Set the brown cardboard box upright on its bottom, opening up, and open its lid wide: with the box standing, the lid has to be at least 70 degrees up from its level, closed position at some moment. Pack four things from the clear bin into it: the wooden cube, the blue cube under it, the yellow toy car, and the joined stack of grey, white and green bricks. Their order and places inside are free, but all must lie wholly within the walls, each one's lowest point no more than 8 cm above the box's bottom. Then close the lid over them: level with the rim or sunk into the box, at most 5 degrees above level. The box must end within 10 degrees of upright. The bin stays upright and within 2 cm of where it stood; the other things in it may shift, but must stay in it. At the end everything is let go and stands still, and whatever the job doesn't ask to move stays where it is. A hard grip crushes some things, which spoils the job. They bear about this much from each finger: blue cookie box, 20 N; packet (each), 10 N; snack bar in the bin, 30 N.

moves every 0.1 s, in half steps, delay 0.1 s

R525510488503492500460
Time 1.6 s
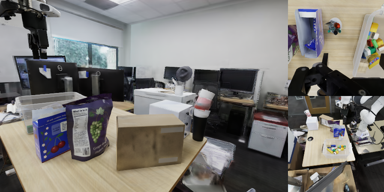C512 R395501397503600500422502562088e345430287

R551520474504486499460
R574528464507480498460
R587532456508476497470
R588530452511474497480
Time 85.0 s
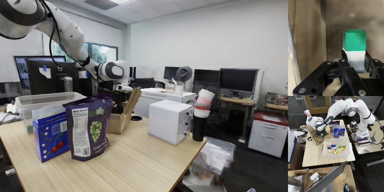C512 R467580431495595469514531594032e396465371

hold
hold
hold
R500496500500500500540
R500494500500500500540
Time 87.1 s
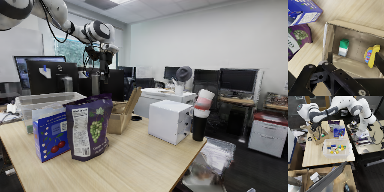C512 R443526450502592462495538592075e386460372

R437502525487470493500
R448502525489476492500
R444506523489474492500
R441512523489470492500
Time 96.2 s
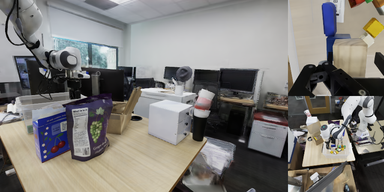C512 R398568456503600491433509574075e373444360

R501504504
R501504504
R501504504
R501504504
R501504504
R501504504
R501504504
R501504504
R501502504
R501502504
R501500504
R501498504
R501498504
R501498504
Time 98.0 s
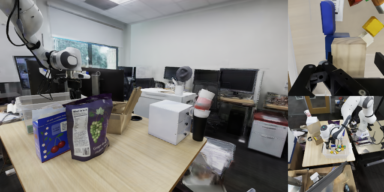C512 R399568457503600491433509574075e374444361

hold
R500500497499500499460
R500500497499500499460
R500500497499500499460
R500500497499500499460
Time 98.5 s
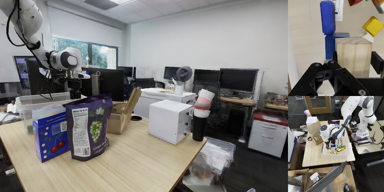C512 R399568457503600491433509574050e374444361

R500500497499500499460
R500500497499500499460
R500500497499500499460
hold
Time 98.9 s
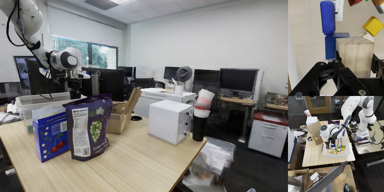C512 R399568456503600491433509574050e374444361

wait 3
R496472501
R492442503
R487408507501506499490
R482380507503510500490
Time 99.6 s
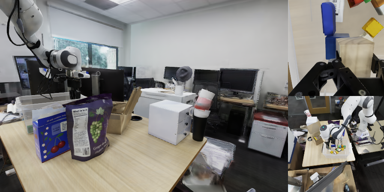C512 R398565457503599489433510574050e373443359

R479354505504522499490
R475340503504532499490
R510356496503542500490
R545378488504548501490
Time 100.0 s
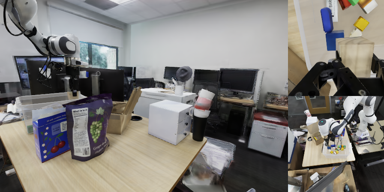C512 R396544458503599489443511582050e372439355

R576424482504548501490
R590460479504544504490
R586484480504540504490
R583498483504540507490
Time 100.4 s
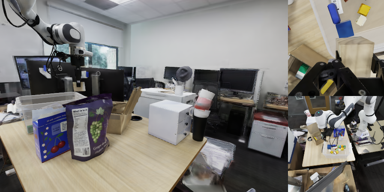C512 R409535455503599489463511592050e373437351

R580502486506540506490
R578504492506538506490
R581510495504536504490
R583512497504536504490
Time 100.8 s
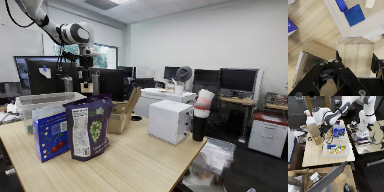C512 R422536451500599489480511597050e377438351

R586516497506538506490
R561512503506528506490
R562514505507526504490
R565518505506526503490
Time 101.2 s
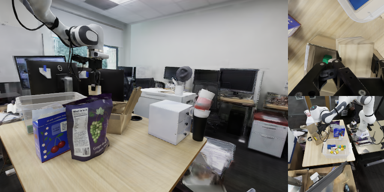C512 R434539448498599489495511599050e380440353

R572520503507528501490
R564518506507524501490
R557522508509520503490
R547524512509516503490
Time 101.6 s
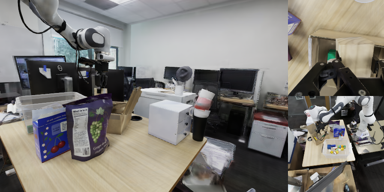C512 R443542446497599489506512599050e383442355

R541524515509512503490
R536522515509510503490
R531518517510508501490
R529514517508508500490
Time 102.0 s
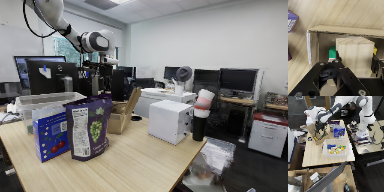C512 R448546445496599489509512599050e386444357

R524510515508508500490
R524508515510508501490
R524508515510508501490
R524508515510506501490
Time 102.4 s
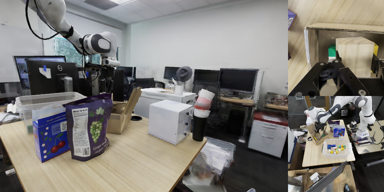C512 R450548445496599489511511599050e387445358

R520506514508506500490
R514502517507504501490
R512500517509504503490
R510498515509504503490
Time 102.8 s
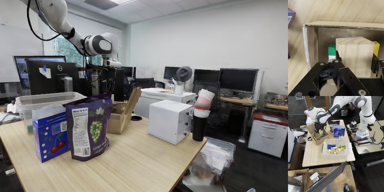C512 R451549445496599489512511599050e387446358

R509498514509504503490
R509496514507504501490
R509498511507502501490
R506500508
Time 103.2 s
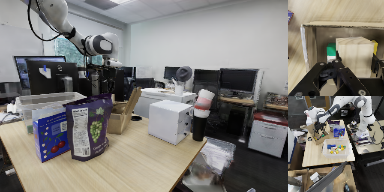C512 R452548446495600491514509599050e388446358

R503502506
hold
hold
hold
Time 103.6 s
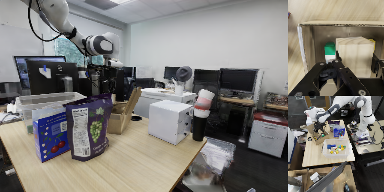C512 R453549447495600493515508599050e388446358

hold
hold
hold
hold
